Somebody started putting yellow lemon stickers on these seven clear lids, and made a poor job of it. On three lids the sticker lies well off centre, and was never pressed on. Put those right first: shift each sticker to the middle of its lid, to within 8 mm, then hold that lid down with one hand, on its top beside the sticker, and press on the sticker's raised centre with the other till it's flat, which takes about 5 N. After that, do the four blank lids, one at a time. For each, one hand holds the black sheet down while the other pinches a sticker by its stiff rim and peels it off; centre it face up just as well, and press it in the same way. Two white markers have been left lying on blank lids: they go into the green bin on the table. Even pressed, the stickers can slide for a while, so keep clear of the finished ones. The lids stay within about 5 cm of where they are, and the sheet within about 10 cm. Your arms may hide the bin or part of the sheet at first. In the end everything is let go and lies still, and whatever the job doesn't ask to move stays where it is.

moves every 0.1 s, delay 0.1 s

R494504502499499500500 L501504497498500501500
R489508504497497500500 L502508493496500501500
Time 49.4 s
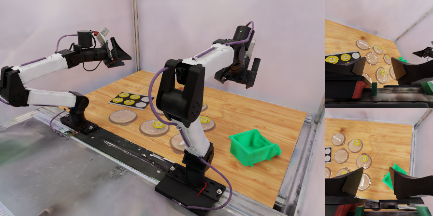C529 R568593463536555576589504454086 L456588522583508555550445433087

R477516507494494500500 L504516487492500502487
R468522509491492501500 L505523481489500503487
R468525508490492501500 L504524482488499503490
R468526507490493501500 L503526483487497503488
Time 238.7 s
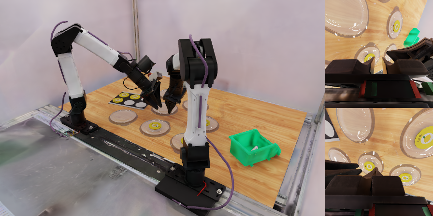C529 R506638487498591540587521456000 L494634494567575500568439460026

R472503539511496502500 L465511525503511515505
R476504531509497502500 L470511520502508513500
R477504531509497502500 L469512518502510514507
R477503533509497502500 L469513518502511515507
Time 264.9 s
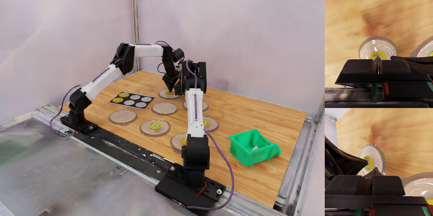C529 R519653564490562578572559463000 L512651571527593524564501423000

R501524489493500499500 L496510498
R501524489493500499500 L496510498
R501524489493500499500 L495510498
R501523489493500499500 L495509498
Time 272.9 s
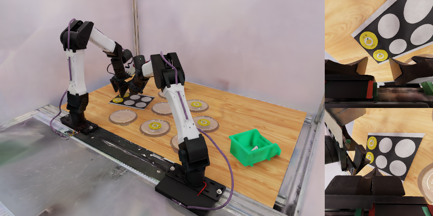C529 R456641541468562571584553490000 L439647554516597518558506419073

R505527492495501496500 L498512490494500501500
R505527493495501496500 L498512489494500501500
R505528492494501496500 L498511489494500501500
R505525493494501496500 L498511489494500501500
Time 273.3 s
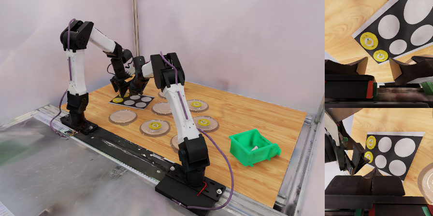C529 R456643541469563571584553490000 L439648554516597519558506419073

R504522494495501497500 L497510490494500501500
R503517494496500498500 L498507493495500501500
R502510495497500499500 L498503495
R501502498 L498501497
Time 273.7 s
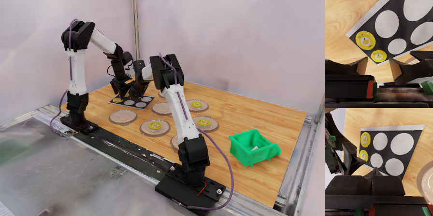C529 R457648540471566569585550487000 L439650552516598514558503418073

R500498500
R499497500
R499497501
R499497501
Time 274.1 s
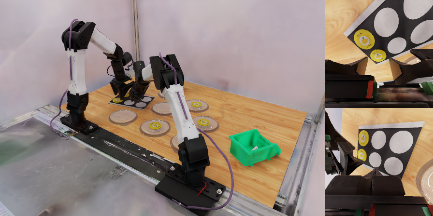C529 R458649539471567568586550487000 L438650551515598513558502419073

R499496501
R499496501
R499496501
R499496501
R499496501
R499497501
R499497501
R499497501
R499497501
R499497501
R499497501
R498501503 L498503502500500501500
R496505504499500499500 L496507502498500502500
R497510503 L495512501496500503500
R498516501497500499500 L495516499495500503500
R501525496495500498500 L497515498495501503500
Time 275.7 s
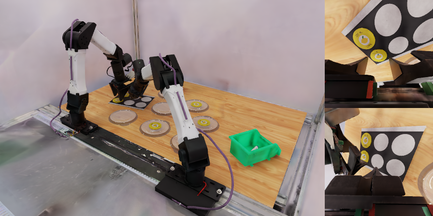C529 R457648541471566569585551487000 L437652551514598511559501419073

R502527495495500497500 L498513498496501503500
R504527493494500497500 L499509498497501502500
R505525492494500496500 L500508498
R505524491494500496500 L499508498
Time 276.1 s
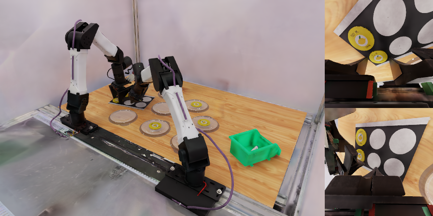C529 R457653539472569567586549486000 L436655550512599507559499419073

R506524491494500496500 L499509497497501501500
R506524491494500496500 L499510497497501502500
R506523490494500496500 L499510496497501502500
R507526489493500496500 L499511496497501502500
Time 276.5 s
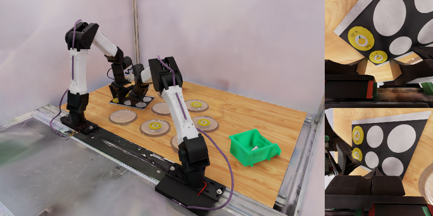C529 R457655539472571565586548485000 L436655550512599507559499419073

R507528488493500495500 L499511496497501502500
R508530487492500495500 L498512495496501502500
R508530487492500495500 L498512495497501502500
R508530487492500495500 L498512495497501502500
R508530487492500495500 L498512496497501502500
R508530487492500495500 L499512495497501502500
R508529487492500495500 L498512495497501502494
R507528487492500495500 L498512495497501502494
R507529487492500495500 L499512495496501502487
R508528487492500495500 L499512494496501501487
R508529487493500495500 L500512494496501501487
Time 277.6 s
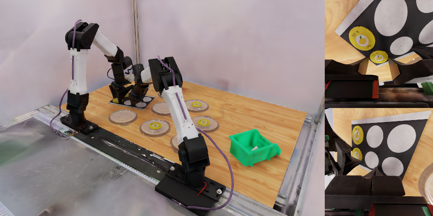C529 R457655539472571565586548484000 L436655551511599508559500419065

R508528487493500495500 L500512494496501501487
R508528487493500495500 L499512494496501501487
R508529487492500495500 L499512495496501501487
R508529487492500495500 L499512495497501501487
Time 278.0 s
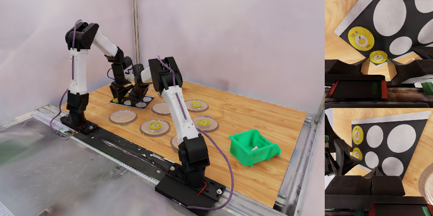C529 R457655539472571565586548484000 L436655550511599507558499419058

R508528487493500495500 L499512495497501501494
R507529487493500495500 L499512495497500501494
R507529487493500495500 L499512495497501501494
R508528487493500495500 L499512495496501501504
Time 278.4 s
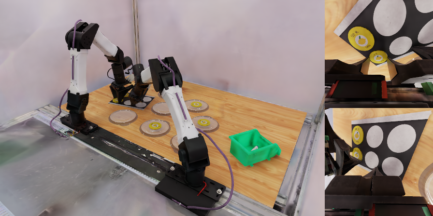C529 R457655539472571565586548484000 L436655550511599507558499419058

R508529487493500495500 L499512495497500501500
R508529487492500495500 L499512495497500501500
R507528487493500495500 L499512495497501501500
R508528487493500495500 L499512495496501501500
R508528487493500495500 L499512495496500501500
R508528487493500495500 L499512495497500501500
R508529487493500495500 L500506498499500501500
R508529487493500495500 L501500501501500500500
R508528487493500495500 L503492507503500499500
R508529487493500495500 L506485512506500498500
R508529487493500495500 L507479516508500497500
R508529487492500495500 L508473520510500496500
R508529487493500495500 L508474519510500496500
R507528487493500495500 L507478516509500497500
R508529487493500495500 L504486510506500499500
R508528487493500495500 L503491508504500499500
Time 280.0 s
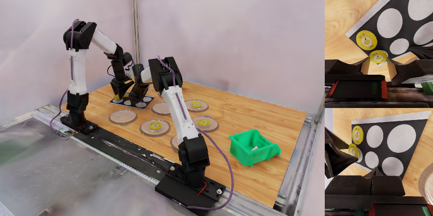C529 R457655539472571565586548484000 L438651553514598512558502419058

R508528487493500495500 L503491508504500499500
R508529487493500495500 L502491508504500499500
R508528487493500495500 L502491508504500500500
R508529487492500495500 L502492507504500500500
R508528487493500495500 L501495505
